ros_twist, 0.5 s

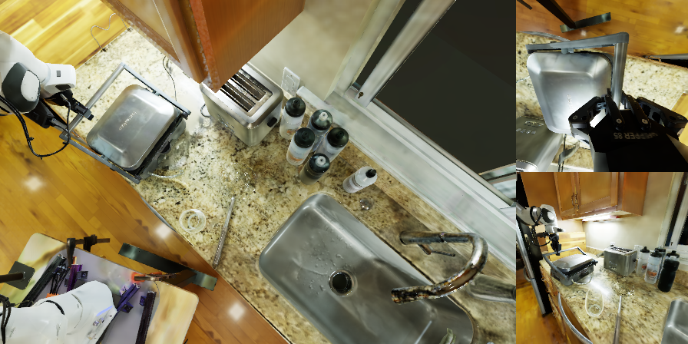R 574 222 173, -2 -5 -100, 19 98 -6, 21. Camera 388 -459 1001, 23 8 -97, 34 -94 0

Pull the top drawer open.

twist: {linear: {x: -0.002, y: 0.002, z: 0.062}, angular: {x: 0.00, y: -0.01, z: 0.01}}
gripper: {position: 0.046}
